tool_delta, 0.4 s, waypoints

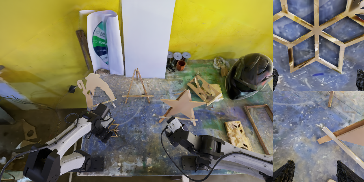R 161 815 255, -38 67 64, 78 -14 61, 53. L -211 910 251, 0 100 0, 84 0 -54, 94. Camera 955, -1 86 51, 100 1 0

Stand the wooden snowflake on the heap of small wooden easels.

R500500500500500500501 L511498520501504500500
